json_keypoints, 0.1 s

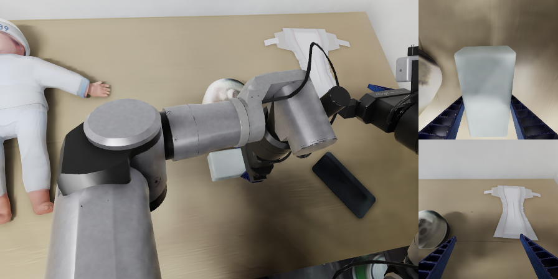R 437 -219 244, 81 13 -57, 16 -99 1, 103. L 320 6 85, -1 1 -100, -99 -13 1, 66. Camera 152 199 709, 34 -18 -93, -7 -98 16
{"right": {"points": [340.4, -234.2, 312.8, 427.8, -158.3, 243.5, 447.2, -280.1, 244.2]}, "left": {"points": [320.9, 4.5, 205.1, 276.9, -0.1, 85.6, 362.2, 11.3, 84.7]}}

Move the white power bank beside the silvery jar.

{"left": {"points": [320.4, 2.7, 206.2, 297.0, 0.4, 86.4, 342.1, 6.4, 86.1]}}
